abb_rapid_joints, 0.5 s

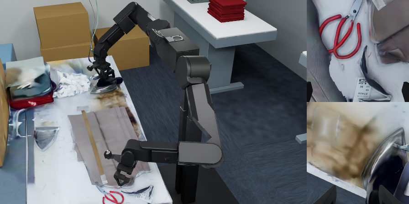R joints -77 87 114 -89 -74 21 50, 372 -531 165, -1 2 -100, 46 -89 -2, 47. L joints 10 -49 -23 102 49 -10 -76, 469 309 135, 19 -14 -97, -57 -82 1, 99. Torso joints 15. Base. Camera 695 1307 1219, -28 -78 -56, -94 34 0
T_ROB_R: MoveAbsJ [-76.8,87.5,114.2,-89.2,-74.3,20.8,49.8], vmax, fine, tool0;
T_ROB_R: g_MoveTo 46.9;
T_ROB_L: MoveAbsJ [9.6,-49.0,-23.0,102.4,49.0,-10.2,-76.5], vmax, fine, tool0;
T_ROB_L: g_MoveTo 99.3;
Set_torso [14.8];
Set_base [0.0,0.0,0.0];

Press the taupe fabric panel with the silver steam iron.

T_ROB_R: MoveAbsJ [-76.8,90.2,114.2,-82.8,-76.6,23.6,47.8], vmax, fine, tool0;
T_ROB_R: g_MoveTo 47.7;
